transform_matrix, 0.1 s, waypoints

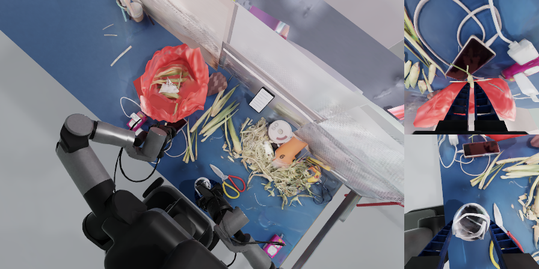R 206 50 87, 10 54 -84, 98 -17 0, 71. L 302 373 81, 33 24 -91, -59 81 0, 8. Camera 261 118 1230, 11 8 -99, 65 -76 1
right matrix: 0.145 0.985 0.096 0.206 0.826 -0.173 0.536 0.050 0.545 0.001 -0.839 0.087; gripper: 0.071
left matrix: -0.739 -0.589 0.326 0.302 -0.537 0.808 0.241 0.373 -0.406 0.003 -0.914 0.081; gripper: 0.008

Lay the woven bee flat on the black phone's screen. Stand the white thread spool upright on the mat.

right matrix: 0.149 0.984 0.093 0.205 0.828 -0.176 0.532 0.050 0.541 -0.002 -0.841 0.079; gripper: 0.061
left matrix: -0.746 -0.581 0.326 0.301 -0.532 0.814 0.232 0.373 -0.401 0.000 -0.916 0.065; gripper: 0.007
